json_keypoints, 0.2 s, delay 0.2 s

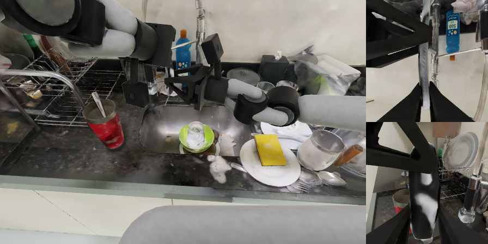R 434 89 291, 40 92 0, 92 -40 0, 31. L 438 98 349, 74 -35 -57, 40 91 -5, 8. Base. Camera 62 60 529, 69 1 -72, 0 -100 -1
{"right": {"points": [386.0, -21.4, 290.6, 410.5, 98.9, 291.1, 457.7, 78.3, 291.0]}, "left": {"points": [348.7, 140.3, 417.7, 443.5, 110.8, 348.8, 432.1, 84.8, 350.1]}, "base": [0.0, 0.0, 0.000]}

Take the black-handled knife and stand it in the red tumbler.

{"right": {"points": [386.0, -21.5, 290.2, 399.6, 103.5, 290.7, 468.5, 73.4, 290.4]}, "left": {"points": [348.8, 140.5, 416.0, 441.5, 107.1, 346.8, 433.5, 88.8, 347.7]}}
